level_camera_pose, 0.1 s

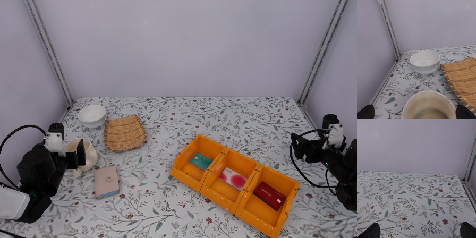R 404 509 513, -16 11 98, 99 2 15, 90. L -373 524 506, -13 12 98, 98 16 11, 90. Camera 668, -1 65 76, 100 2 0
R601627378484511598599502515090 L407631376487512598598516511090

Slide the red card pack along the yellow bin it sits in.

R597630374476534591596495527090 L410636373480538590598513516090
